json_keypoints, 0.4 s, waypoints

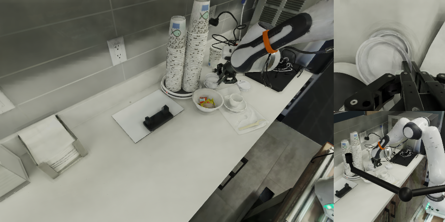R 639 -80 59, 32 1 -95, -95 2 -32, 8. Camera 269 607 620, 50 -43 -75, -63 -78 3
{"arm": {"points": [600.8, -81.2, 172.5, 652.8, -80.6, 63.5, 626.1, -80.0, 54.4]}}

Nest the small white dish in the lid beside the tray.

{"arm": {"points": [606.5, -84.3, 147.8, 656.2, -84.7, 38.1, 637.1, -84.5, 31.3]}}
